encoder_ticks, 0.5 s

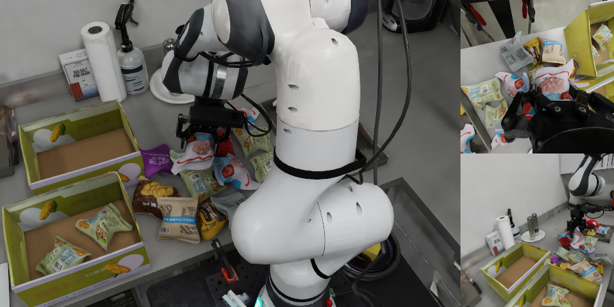R joints -13 18 10 -136 22 144 -4, 466 33 174, -13 30 -94, 31 92 25, 76. Camera -301 267 1103, 59 -25 -76, -40 -92 -1
1905,2258,2165,505,2303,3682,2000,76

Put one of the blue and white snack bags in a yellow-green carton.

2043,2374,2193,749,2270,3607,2217,75
